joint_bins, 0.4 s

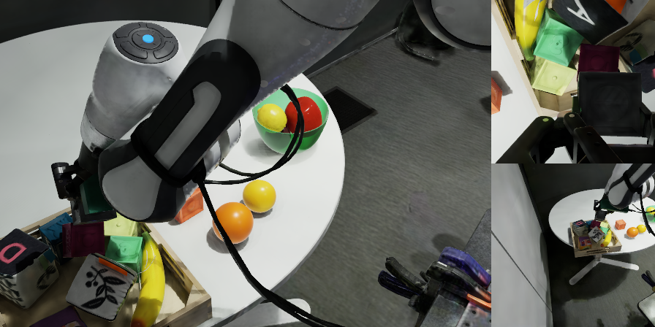R joints 23 29 -11 -119 10 173 38, 672 134 165, 40 4 -92, 48 84 25, 52. Camera 121 525 824, 42 -60 -68, -82 -57 0

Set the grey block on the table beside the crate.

103 156 122 191 155 48 158 38
